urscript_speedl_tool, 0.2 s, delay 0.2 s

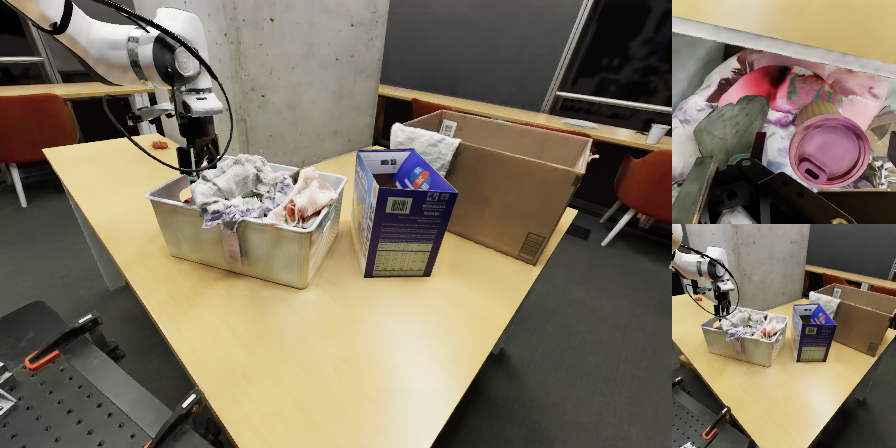R -299 323 694, 0 100 -2, 8 2 100, 88. Camera 475, 3 52 85, 100 -7 0

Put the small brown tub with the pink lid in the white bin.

speedl(in_tool([-0.002, 0.000, -0.196, 0.00, 0.00, 0.00]), a=5)
rq_move(1)
